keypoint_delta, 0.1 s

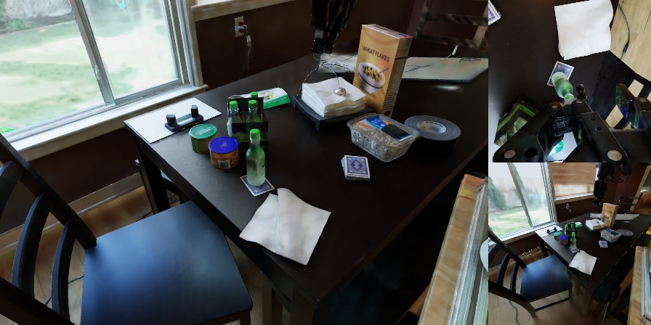R 140 172 574, -21 97 -15, -60 -25 -76, 36. Camera 551, -3 60 80, 100 4 0

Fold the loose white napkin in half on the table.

R490523471507500513502503505
